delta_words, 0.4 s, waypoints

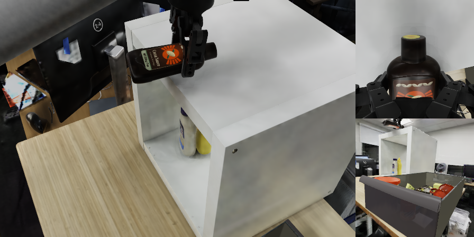R 7 394 535, -11 99 -2, 23 0 -97, 69. Camera 847, 0 72 70, 100 0 0

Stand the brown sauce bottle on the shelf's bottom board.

R left 61 down 12 near 9 tipaway 7 ccw 4 tipright 24 close 39
